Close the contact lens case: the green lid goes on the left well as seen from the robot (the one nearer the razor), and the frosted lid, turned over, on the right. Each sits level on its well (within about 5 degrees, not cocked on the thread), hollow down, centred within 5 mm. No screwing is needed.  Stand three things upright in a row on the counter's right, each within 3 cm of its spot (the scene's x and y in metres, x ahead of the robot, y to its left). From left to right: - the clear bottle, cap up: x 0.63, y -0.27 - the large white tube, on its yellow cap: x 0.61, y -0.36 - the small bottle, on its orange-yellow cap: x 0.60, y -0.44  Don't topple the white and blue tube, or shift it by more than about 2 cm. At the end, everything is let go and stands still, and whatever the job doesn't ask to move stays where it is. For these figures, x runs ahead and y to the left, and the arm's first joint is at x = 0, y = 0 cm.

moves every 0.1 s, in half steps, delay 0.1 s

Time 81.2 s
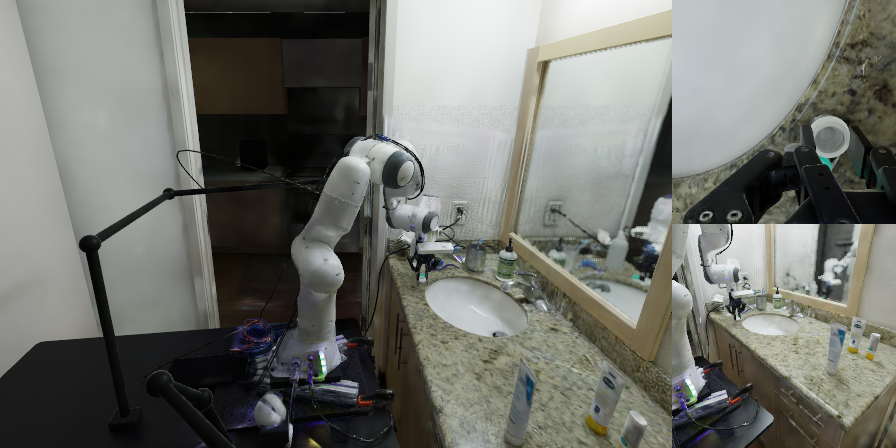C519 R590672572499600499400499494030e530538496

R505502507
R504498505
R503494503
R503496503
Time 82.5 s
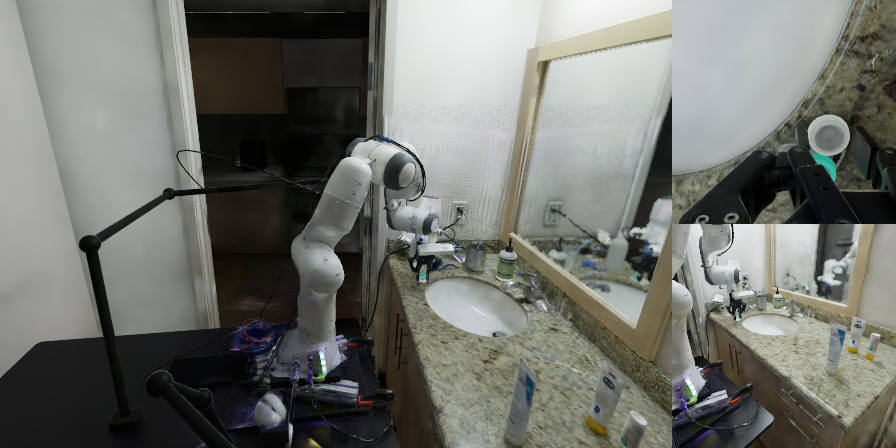C519 R590672573500600500400500493046e531539496

R497484499
R497468499498496501500
R501436508500484500500
R502408514500474500500
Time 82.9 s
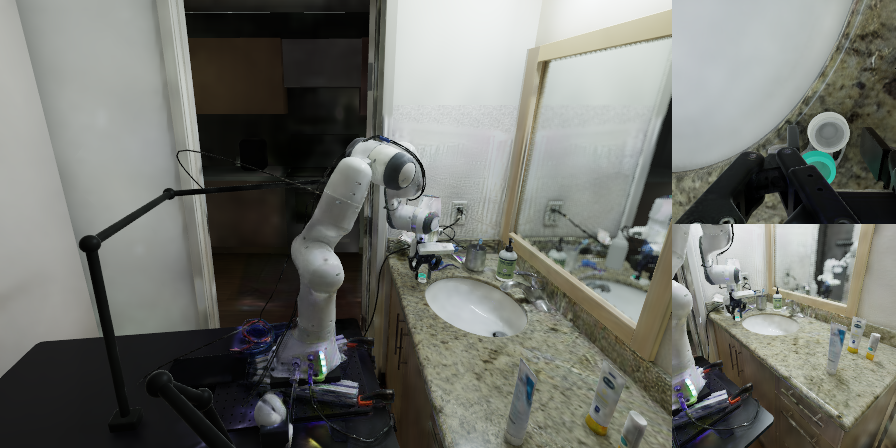C519 R591670574500600500400500491050e530538496

R503388521500466500500
R500378526501462502500
R498378531501460502500
R499382533502458504500
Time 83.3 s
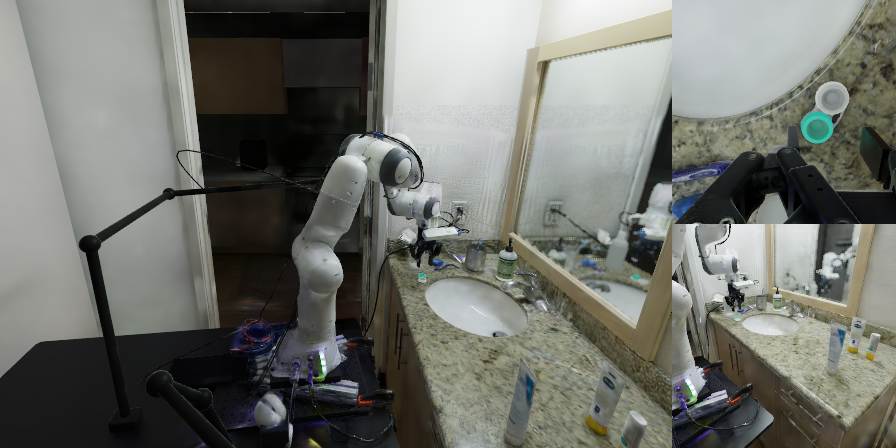C519 R593654578501600499404501471050e526535495

R500388539502458504500
R501392543502458505500
R500398550502460505500
R500402555502460505500
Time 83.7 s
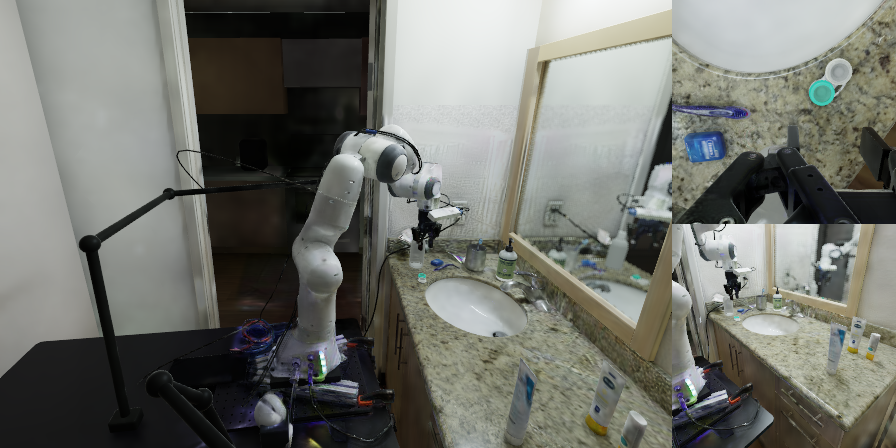C519 R594638585502600498413501451050e524534495

R497420563503464507500
R495438570503466507500
R495464579501468508500
R495482583501468506500
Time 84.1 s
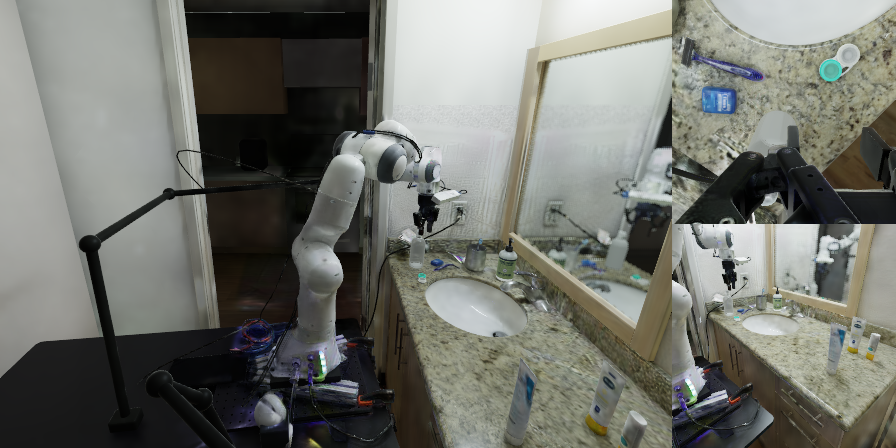C519 R593626593502600499423501436050e525535497

R499498564500478504500
R499504562502480504500
R500506555502482504500
R499504553502482504500
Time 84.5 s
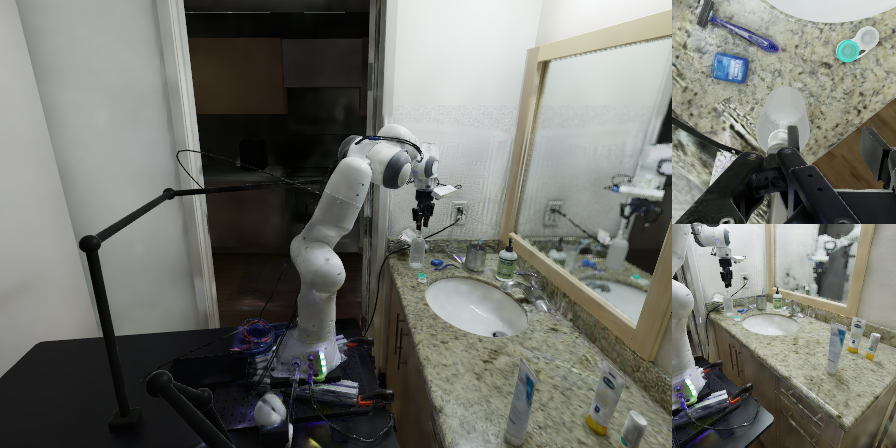C519 R593626601501600499431500428050e528539501

R499500542502486504500
R497502538502488504500
R497502534501490502500
R497502532501490502500
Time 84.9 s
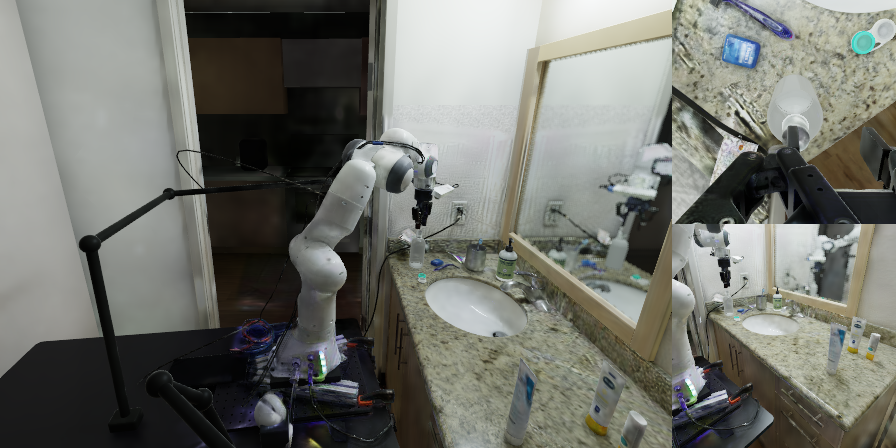C519 R593626606501600499435500424050e531542504

R496502530501490502500
R496502530501490502500
R496502530501490502500
R495502528501492502500
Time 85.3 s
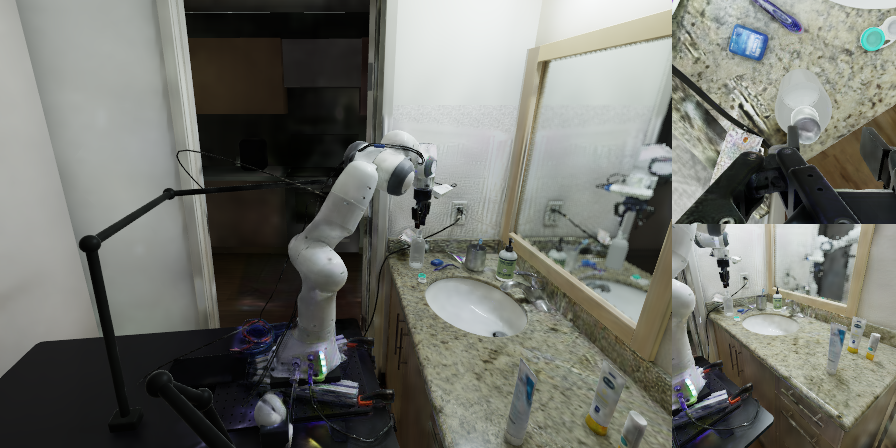C519 R592627609501600499439500421050e532544506

R494500522501494502500
R496500517
R497498512
R498498510
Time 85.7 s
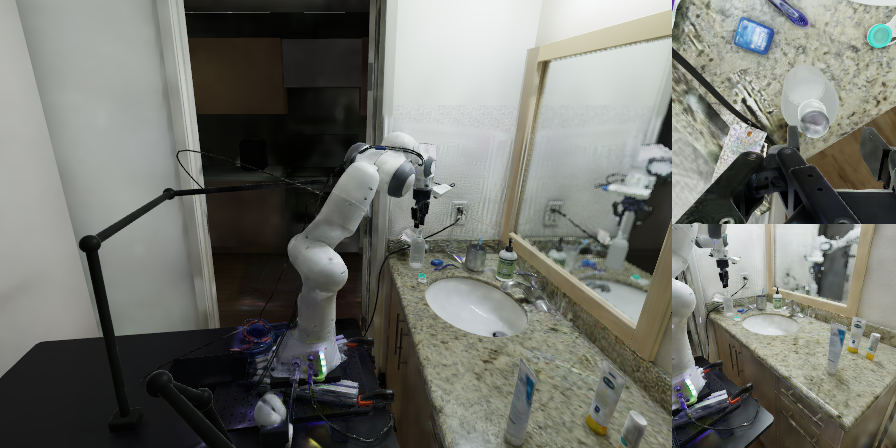C519 R592627611501600499440500420050e532546507

R497498508
R495498509
R497498508
R496500506
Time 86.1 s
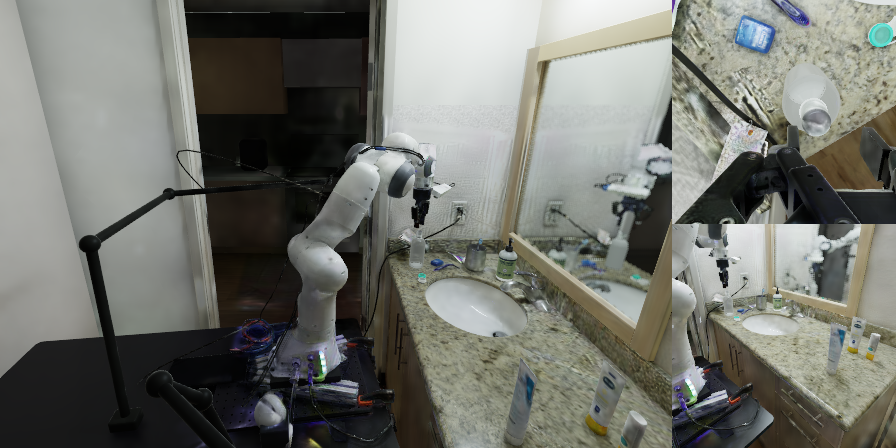C519 R592627611500600500440500420050e533546508

hold
hold
hold
hold
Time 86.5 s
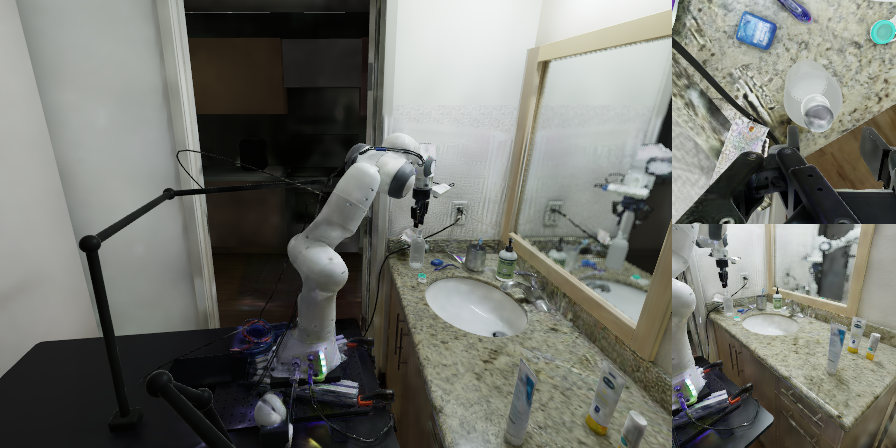C519 R592627612500600500441500419050e533547508

hold
R504518498
R504534498
R504538500
R504542500
R507540501
R508534503
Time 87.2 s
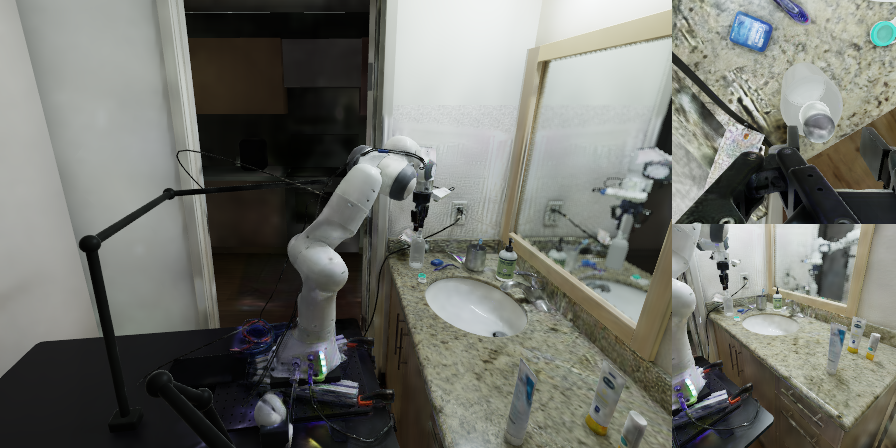C519 R592632611498600498441497419050e534548509

R508530503
R508528503
R507524501
R505524502
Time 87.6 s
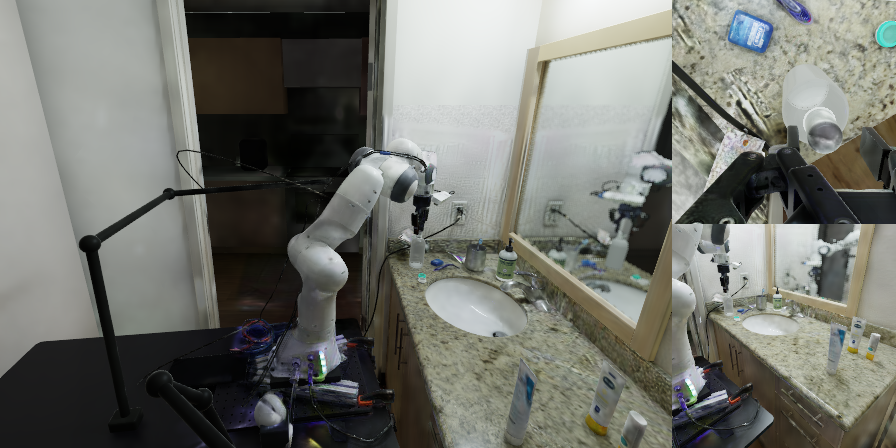C519 R592636612498600498441497419050e535550509

R504524500
R504522500
R504518500
R504512500
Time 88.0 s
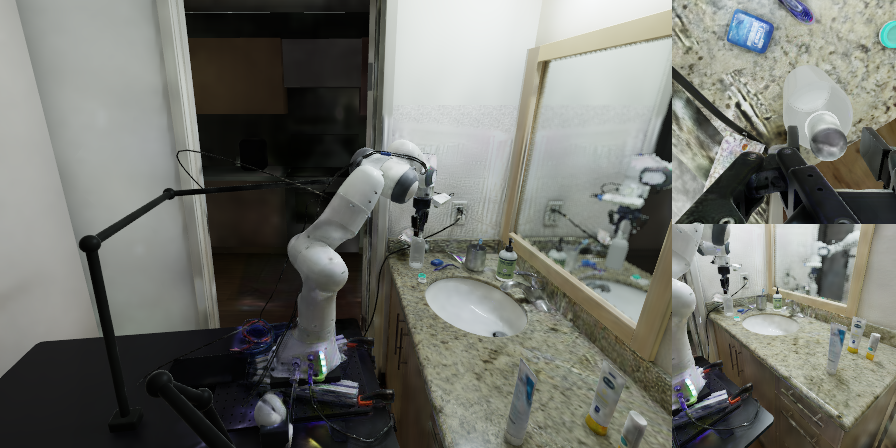C519 R592638612498600498442497419050e536550509

R504508500
R504508500
R504506498
R500502496
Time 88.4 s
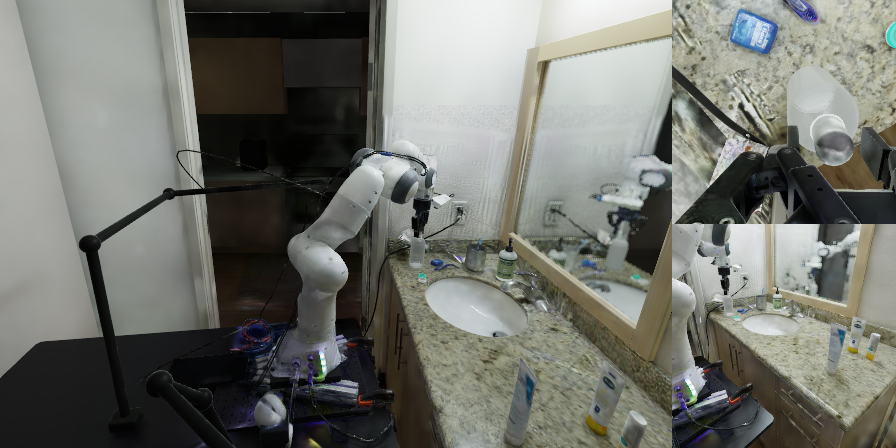C519 R593640612499600500441499419050e536550509

R498496495
R498492495
R498492495
R498494496
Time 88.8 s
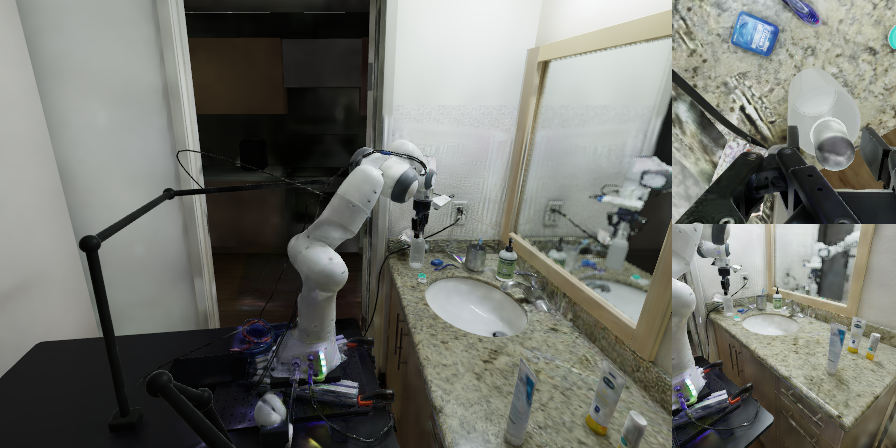C519 R593639612500600500441500419050e536549509

hold
hold
R499504503
R499504503
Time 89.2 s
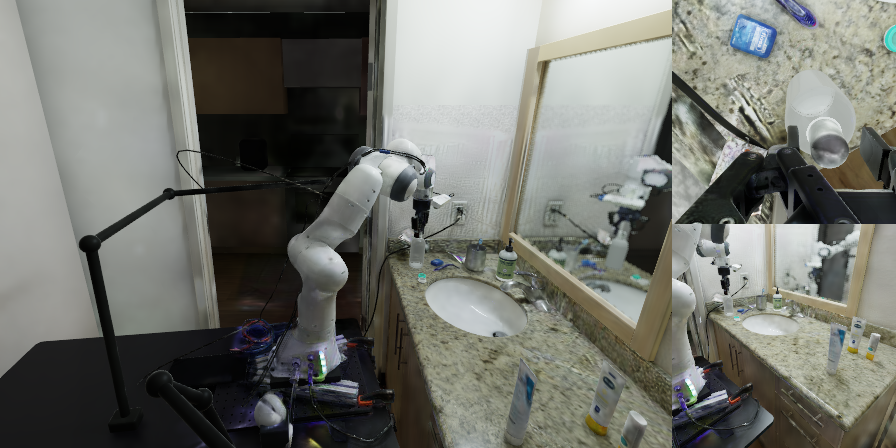C519 R593639611501600499441500419050e535549509

R500502504
R500502504
R500502504
R500502504
R500502504
R500502504
R500502504
R500502504
R500502504
R500500504
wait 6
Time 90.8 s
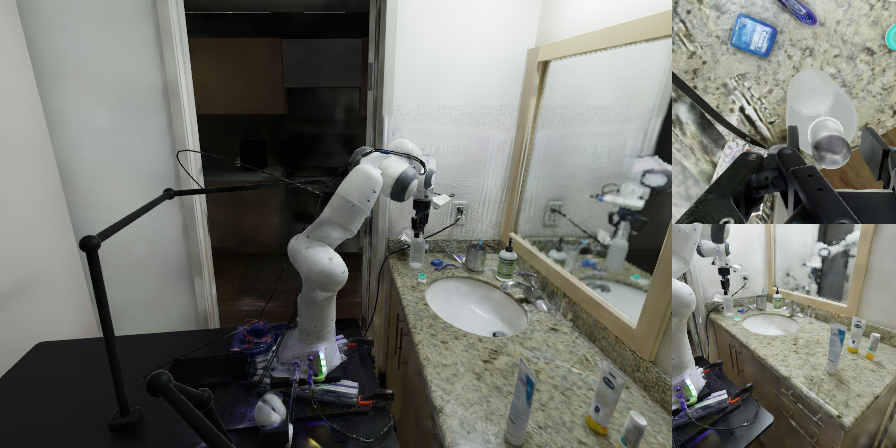C519 R593639612500600500440500420050e535549509

hold
hold
hold
hold
R498500496498500501460
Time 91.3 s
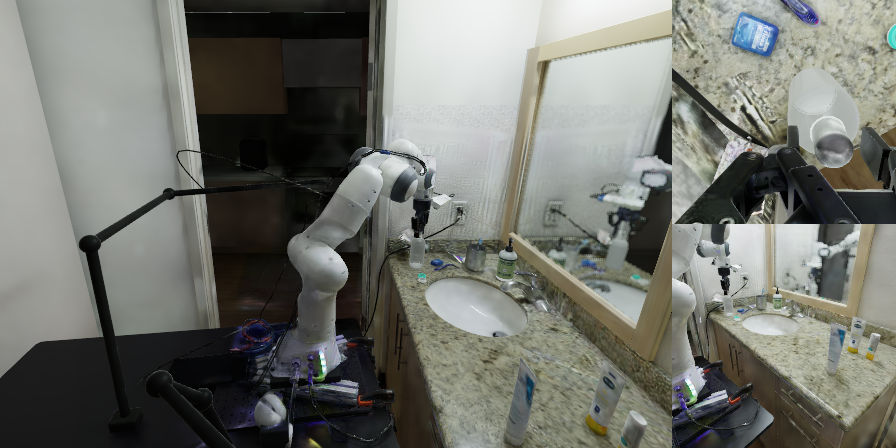C519 R593639612500600500441500420050e535549509

R498500496498500501460
R498500496498500501460
R498498496498500501463
R498498496498500501473
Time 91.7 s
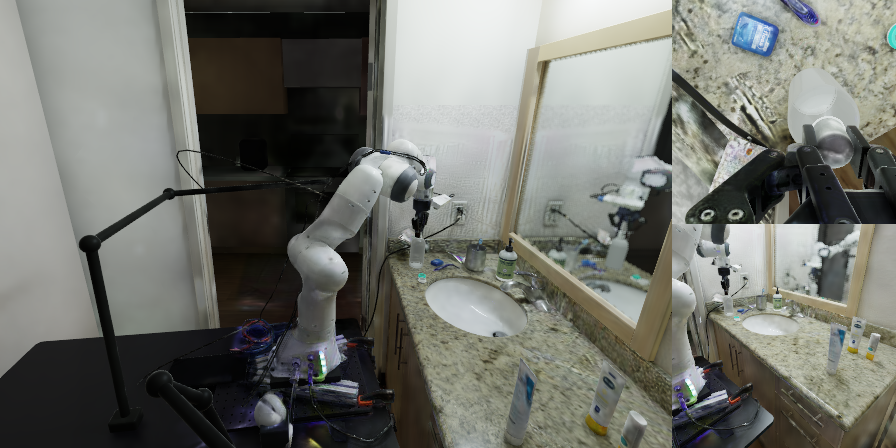C519 R593639612500600500440500420026e535549509

R498498496498500501475
R498482496498500501475
R499468494498500501475
R505454481
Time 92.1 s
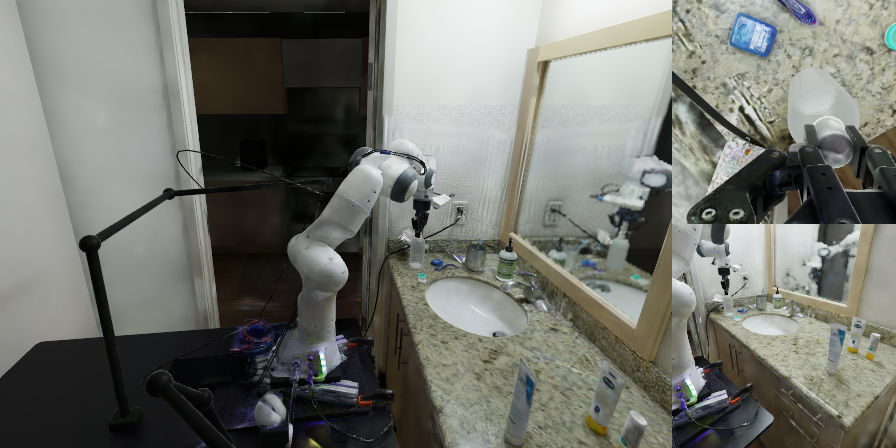C519 R593638611500600499440499420026e535549509

R510442467
R517442440
R522442416502500499490
R519452413
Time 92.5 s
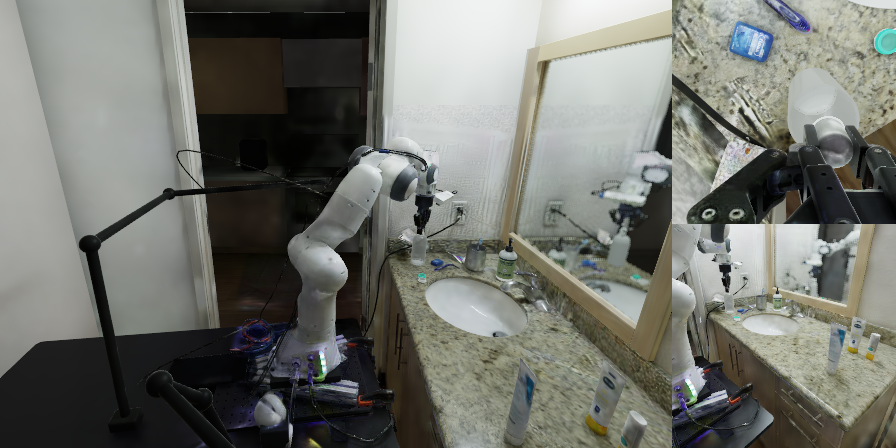C519 R596632608499600500439499420026e534547506

R516464401
R513472394498500496490
R508480403
R509484400
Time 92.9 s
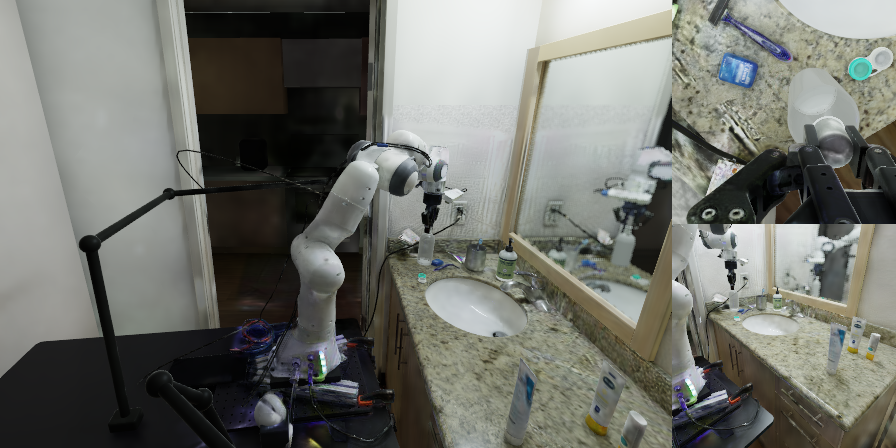C519 R600628595497600499438498421026e533542500

R512486399
R511488410501500493490
R515490404501500493490
R516490401503502492490
